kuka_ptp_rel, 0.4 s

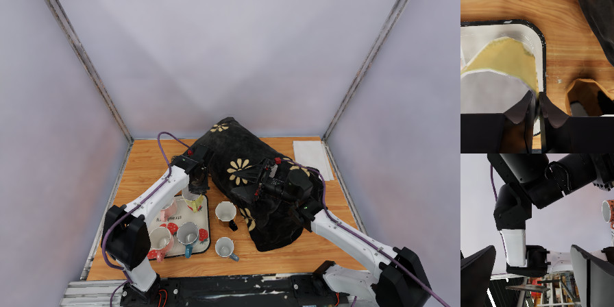R joints 32 71 45 25 -31 100, 267 -4 318, 46 89 -1, -17 8 -98, 79. L joints -29 102 88 -58 -9 -30, 332 132 133, 33 -2 -94, 4 -100 3, 6. Camera -66 33 891, 62 -3 -79, -4 -100 1

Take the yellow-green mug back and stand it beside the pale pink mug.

R: PTP_REL {A1 0.00, A2 -0.07, A3 -0.18, A4 0.52, A5 0.00, A6 0.14}
R: GRIP(80.4)
L: PTP_REL {A1 0.02, A2 -0.19, A3 -1.16, A4 1.24, A5 0.01, A6 0.00}
L: GRIP(0.0)
